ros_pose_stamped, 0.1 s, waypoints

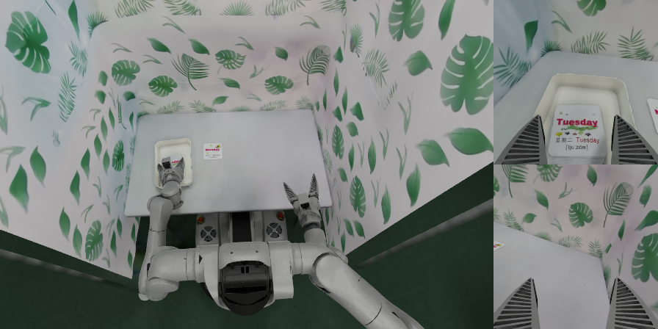R 370 -255 206, 94 1 -33, 12 -94 31, 119. L 558 334 72, 78 20 -60, 24 -97 -1, 106. Camera -145 5 1351, 47 -3 -88, -5 -100 1
right_pose: {position: {x: 0.3701, y: -0.2547, z: 0.2056}, orientation: {x: 0.804, y: 0.139, z: 0.572, w: 0.092}}
right_gripper: {position: 0.1192}
left_pose: {position: {x: 0.5577, y: 0.3344, z: 0.0720}, orientation: {x: -0.887, y: -0.108, z: -0.445, w: 0.057}}
left_gripper: {position: 0.1063}

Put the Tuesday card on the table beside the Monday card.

left_pose: {position: {x: 0.5685, y: 0.3380, z: 0.0544}, orientation: {x: -0.908, y: -0.107, z: -0.402, w: 0.049}}
left_gripper: {position: 0.1086}
